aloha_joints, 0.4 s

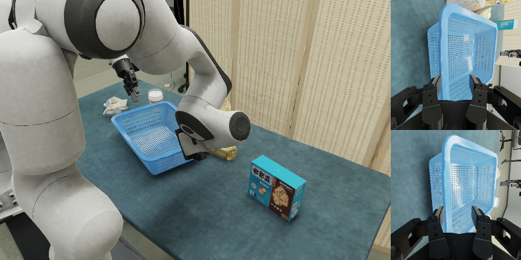R joints 4 2 1 -147 80 130 86, 453 -82 153, 17 77 -62, 14 60 79, 45. L joints 14 31 10 -102 -44 92 11, 540 308 153, -18 -76 -62, -13 -60 79, 45. Camera -112 -692 754, 59 59 -55, 70 -71 0
[0.253, 0.545, 0.171, -1.778, -0.761, 1.611, 0.187, 0.53, 0.062, 0.042, 0.009, -2.558, 1.401, 2.271, 1.494, 0.52]

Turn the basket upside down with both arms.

[0.255, 0.556, 0.167, -1.774, -0.765, 1.613, 0.187, 0.53, 0.066, 0.059, 0.014, -2.552, 1.425, 2.279, 1.479, 0.53]
